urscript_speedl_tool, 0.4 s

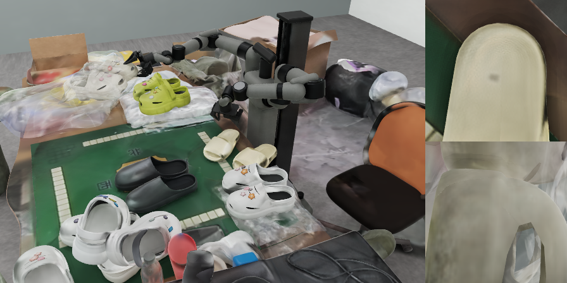R -397 741 1688, -90 36 -24, -34 -93 -11, 68. L 71 905 1492, 14 93 33, 92 0 -40, 89. Camera 1013, 0 56 83, 100 0 0

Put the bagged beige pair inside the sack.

speedl(in_tool([-0.086, 0.036, -0.094, 0.18, 0.11, 0.01]), a=5) # right
rq_move(178) # right
speedl(in_tool([0.000, 0.000, 0.000, 0.00, 0.00, 0.00]), a=5) # left
rq_move(2) # left
